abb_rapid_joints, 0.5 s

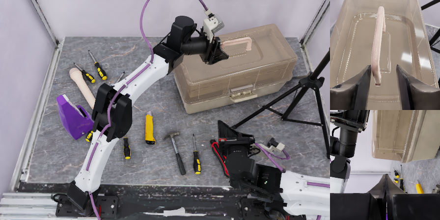R joints 71 47 16 13 73 96, 217 -133 201, 100 -4 -9, -10 -17 -98, 0. L joints -35 136 126 -4 38 4, 481 -152 234, 28 -94 -20, -95 -30 10, 36. Camera -169 17 962, 50 3 -87, 2 -100 -3
T_ROB_R: MoveAbsJ [71.3,46.8,16.4,13.1,73.3,96.4], vmax, fine, tool0;
T_ROB_R: g_MoveTo 0.0;
T_ROB_L: MoveAbsJ [-34.7,136.0,125.7,-4.5,37.8,3.5], vmax, fine, tool0;
T_ROB_L: g_MoveTo 35.8;

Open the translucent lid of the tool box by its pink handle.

T_ROB_R: MoveAbsJ [71.4,46.8,16.1,13.3,73.9,96.7], vmax, fine, tool0;
T_ROB_L: MoveAbsJ [-35.3,135.5,126.0,0.6,37.7,3.6], vmax, fine, tool0;
